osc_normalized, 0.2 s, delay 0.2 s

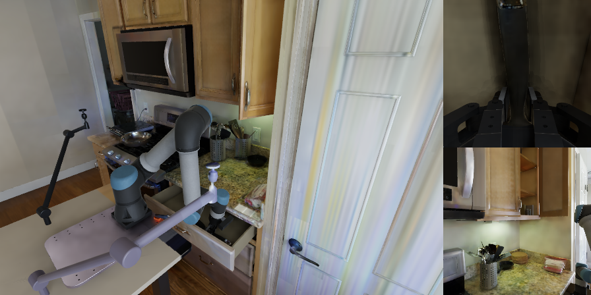R 304 -251 -140, 0 26 -97, -100 0 0, 20. Camera -402 -888 790, 71 57 -40, 63 -78 0

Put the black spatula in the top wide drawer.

[0.002, -0.005, 0.000, 0.000, 0.000, 0.000, 0.16]
